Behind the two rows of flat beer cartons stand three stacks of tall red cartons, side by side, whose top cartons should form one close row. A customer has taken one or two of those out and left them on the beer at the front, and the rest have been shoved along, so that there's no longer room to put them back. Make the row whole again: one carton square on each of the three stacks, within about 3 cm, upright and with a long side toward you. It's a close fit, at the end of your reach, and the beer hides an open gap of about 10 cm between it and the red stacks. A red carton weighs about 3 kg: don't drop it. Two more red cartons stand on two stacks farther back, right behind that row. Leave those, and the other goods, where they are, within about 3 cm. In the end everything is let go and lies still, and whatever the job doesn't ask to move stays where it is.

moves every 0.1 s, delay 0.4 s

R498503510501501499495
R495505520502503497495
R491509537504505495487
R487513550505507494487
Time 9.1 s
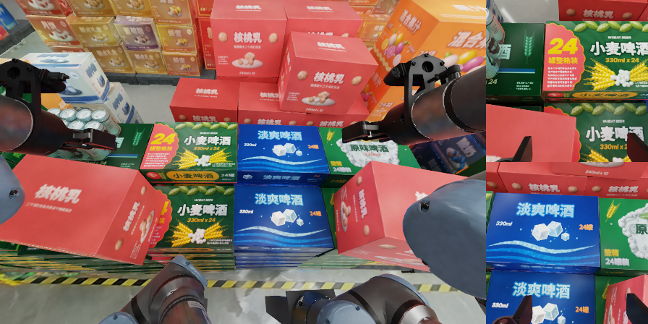C556 R572586327499588548600499504088 L417588320500589546600499503087

R484517564507509492481
R481519574508510491482
R480521581509511490478
R478522585509512489480
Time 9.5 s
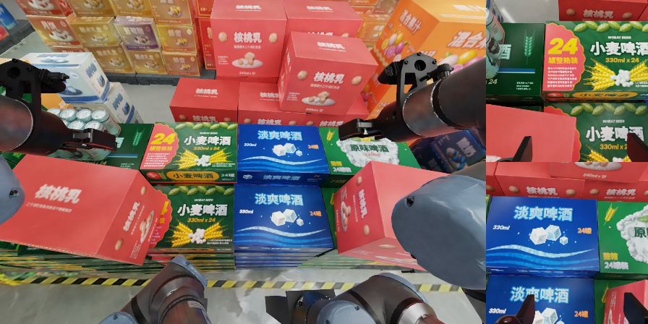C556 R571587331501587549600497502083 L417588320500589546600499503087

R478523587509512489477
R477522588509513489479
R477522588510513489478
R477522589510513489480
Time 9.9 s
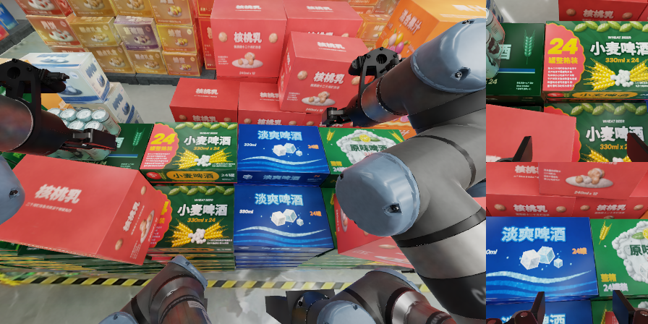C556 R567591348512583554599490493066 L417588320500589546600499503087

R477523589510512489478
R477523589510512489480
R477523589509512489477
R477523589509512489479
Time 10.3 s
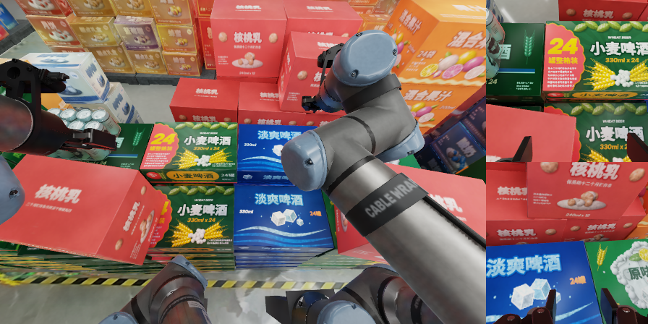C556 R562597369525577558597482482045 L417588320500589546600499503087

R477523588509513489480
R477523588510513489482
R477523588510513489486
R477523589510512489488
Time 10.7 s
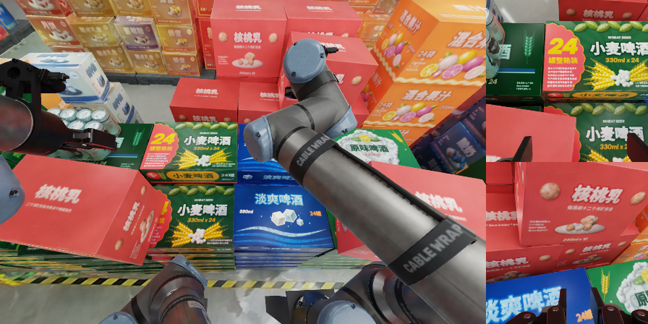C556 R557602390538570561592475471025 L417588320500589546600499503087

R477523588510512489493
R478523588509512489495
R481522586508511490500
R485522584507510491500
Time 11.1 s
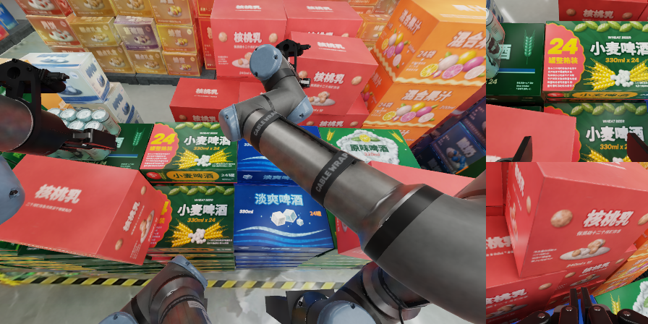C556 R551607411551561561586469459006 L417588320500589546600499503087

R492520581506508493500
R497518578505506494500
R503516574503504496500
R508514571502502498500
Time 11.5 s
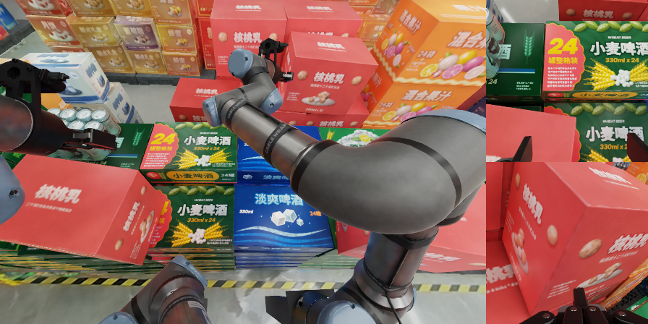C556 R546612432562551560578466448000 L417588320500589546600499503087

R511512564
R514510558
R515509548
R515507539
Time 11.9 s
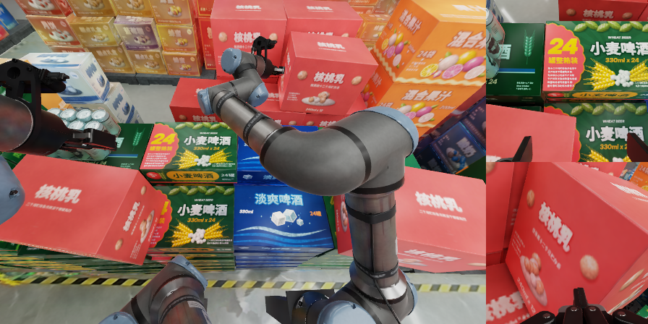C556 R544616451568545558574464443000 L417588320500589546600499503087

R513505529
R512504520
R508503513
R506502507
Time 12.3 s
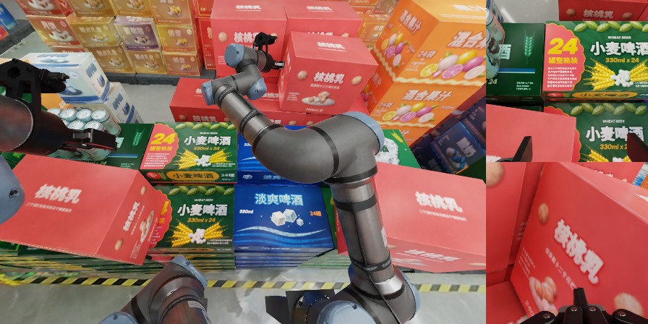C556 R547619465568545558573464442000 L417588320500589546600499503087

R503502504
R502502502
R501501501
hold
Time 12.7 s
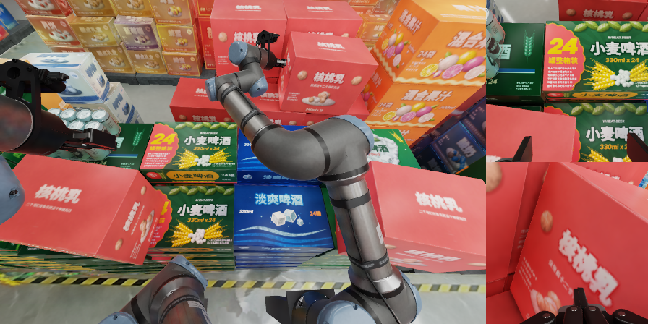C556 R550619471568545558573464442000 L417588320500589546600499503087

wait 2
R501501501
R502501500
R502501500
R503500500
R503501500
R504501500
R504500499
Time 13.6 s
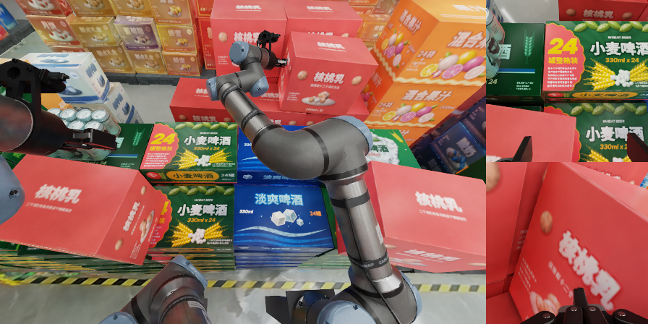C556 R551620472568545558573464442000 L417588320500589546600499503087

R504500499
R505500499
R505499499
R506498499
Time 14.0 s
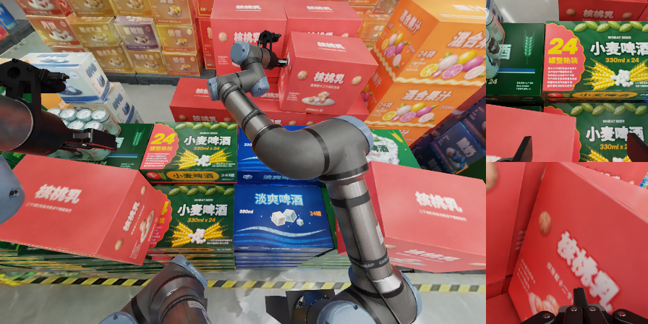C556 R552620472568545558573464442000 L417588320500589546600499503087

R507498499
R508497499
R509497499
R509497499
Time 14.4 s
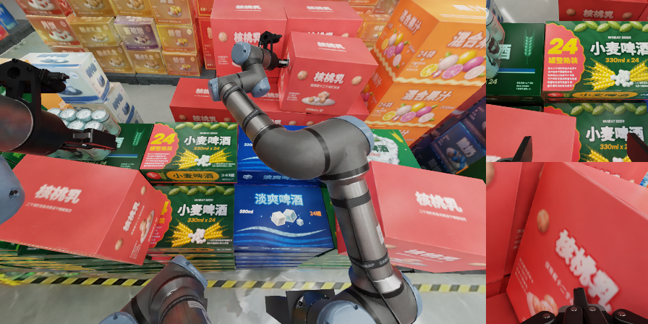C556 R553621472568545558573464442000 L417588320500589546600499503087

R511497499
R513497499
R515497499
R515498499
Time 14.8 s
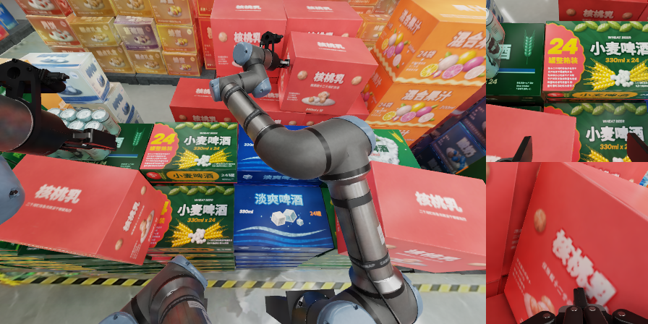C556 R554621472568545558573464442000 L417588320500589546600499503087

R515498499
R515498499
R515498499
R500500500
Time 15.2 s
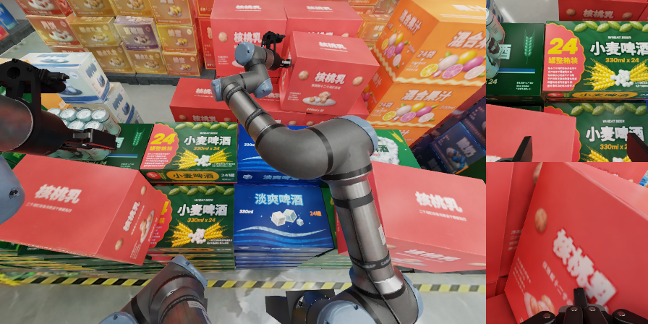C556 R555620472568545558574464442000 L417588320500589546600499503087

hold
hold
hold
hold
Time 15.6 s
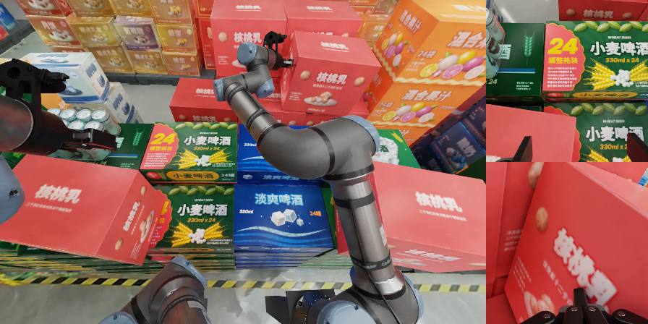C556 R557620472568545559574464442000 L417588320500589546600499503087

hold
hold
hold
hold
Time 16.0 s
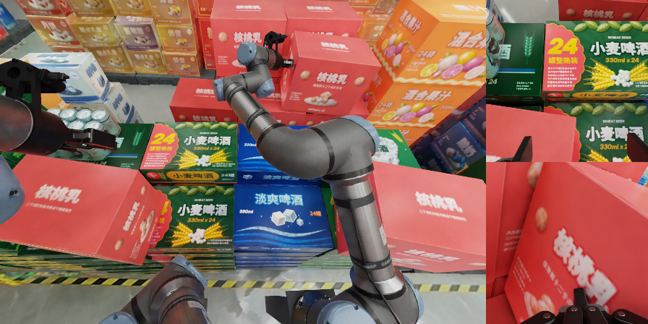C556 R557621472568545558573464442000 L417588320500589546600499503087

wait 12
R502499500
R503498499
R503498499
R504497499
R505497499
R506497499
R507497499
R508497499
R509498500
R510498500
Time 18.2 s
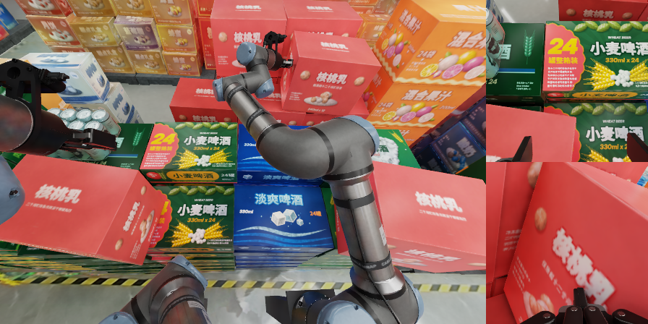C556 R557620472568545558573464442000 L417588320500589546600499503087

R510499500
R511499500
R512499500
R512499500
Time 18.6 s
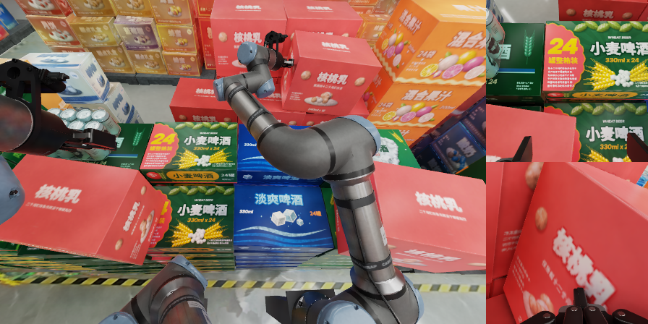C556 R558620472568545558573464442000 L417588320500589546600499503087

R513500500
R513500500
R513500500
R513500499
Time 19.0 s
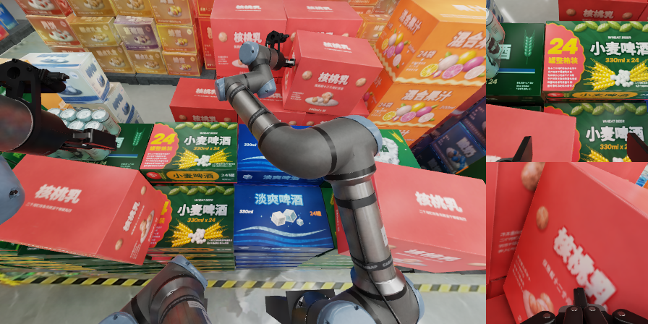C556 R559620472568545558573464442000 L417588320500589546600499503087

R513500499
R513499499
R500500500
hold
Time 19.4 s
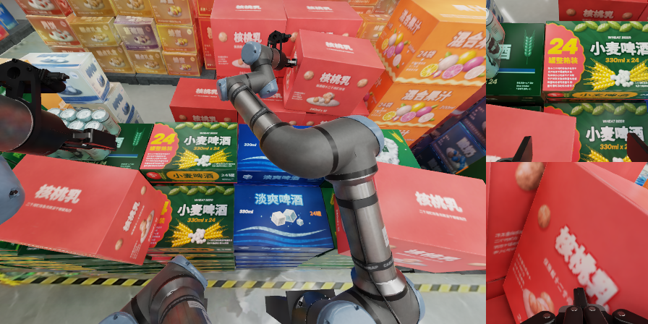C556 R562620472568545558573464442000 L417588320500589546600499503087

hold
hold
hold
hold
hold
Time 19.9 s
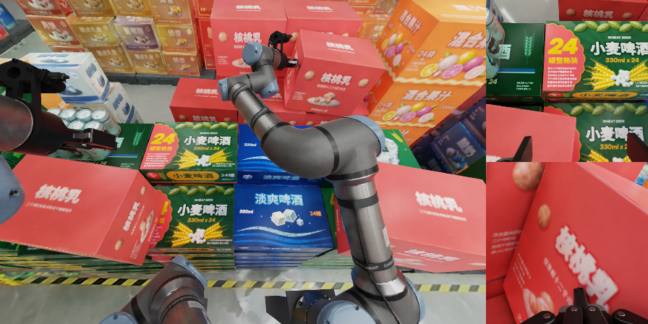C556 R562620472568545558573464442000 L417588320500589546600499503087

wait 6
R499500500
hold
R498500500
hold
hold
hold
hold
hold
R500500500
R502500500
R503500500
R503500500
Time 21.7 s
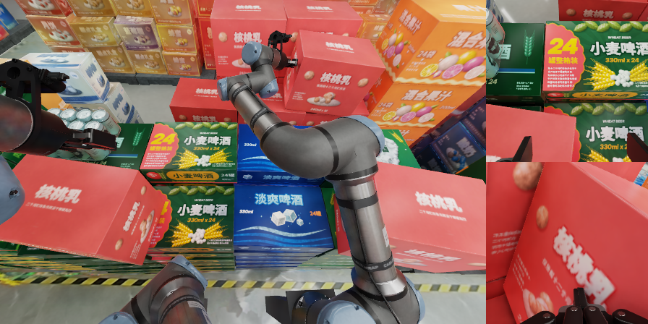C556 R562620472568545558573464442000 L417588320500589546600499503087

R504500499
R505500499
R507500499
R508499499
R509499499
R510500499
R511499499
R511499500
R512499500
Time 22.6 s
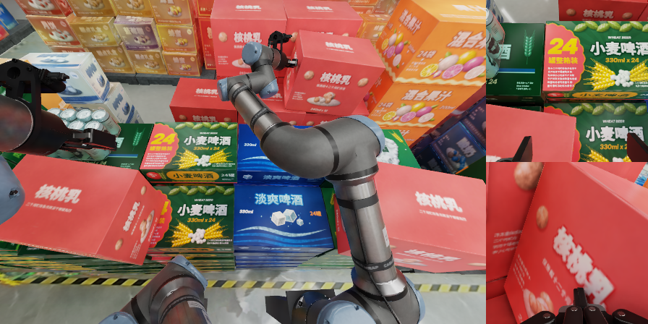C556 R562620472568545558573464442000 L417588320500589546600499503087

R512499500
R512499499
R512499499
R512499499
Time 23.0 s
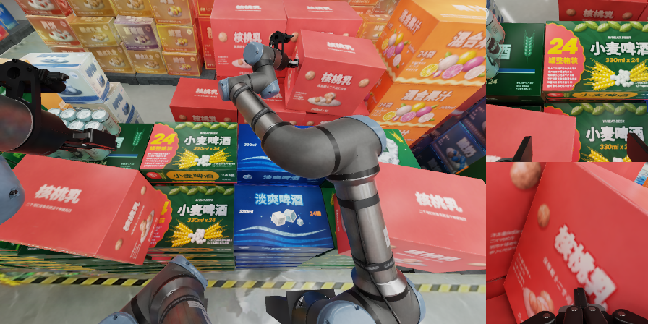C556 R563620472568545558573464442000 L417588320500589546600499503087

R512499499
R512498499
R512498499
R512498499
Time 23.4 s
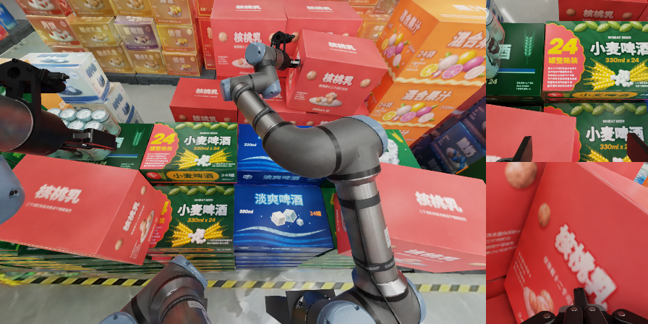C556 R565620472568545558573464442000 L417588320500589546600499503087

R512498500
R512497500
R512497500
R512497499
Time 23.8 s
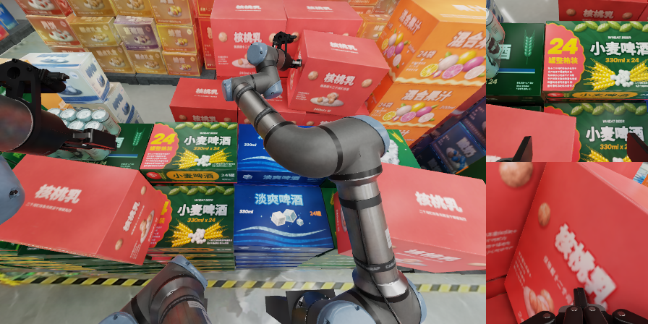C556 R567620472568545558573464442000 L417588320500589546600499503087

R512497499
R510498499
R510498499
R510498499
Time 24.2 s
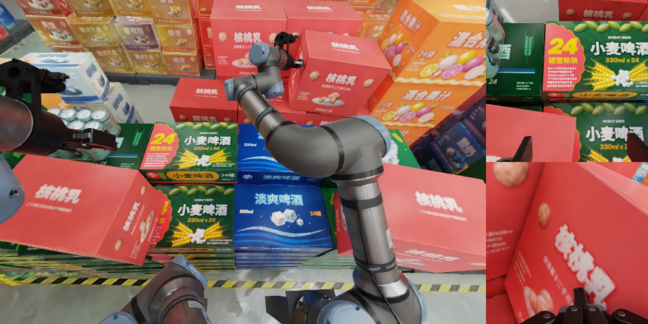C556 R568620472568545558573464442000 L417588320500589546600499503087

R510497499
R510497499
R509497499
R509497499
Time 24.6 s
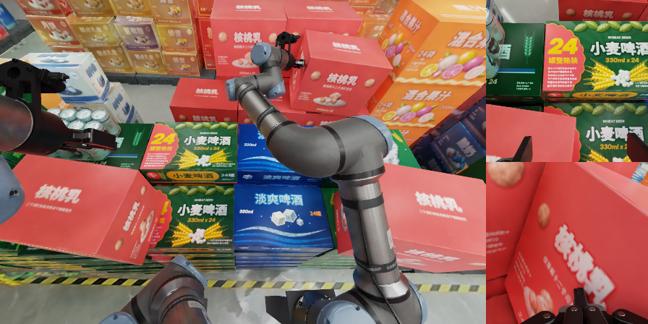C556 R570621472568545558573464442000 L417588320500589546600499503087

R508497499
R508497499
R508497499
R509497499
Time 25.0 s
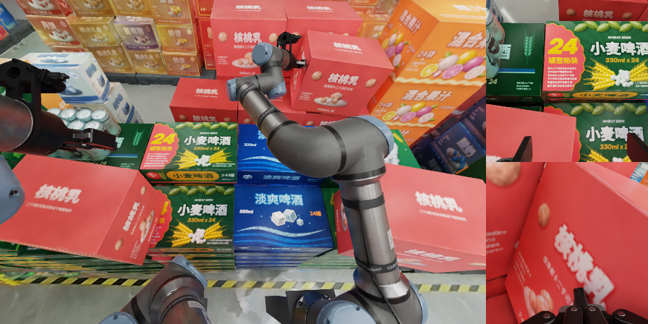C556 R571621472568545558573464442000 L417588320500589546600499503087

R508497499
R509497499
R509497499
R509497499
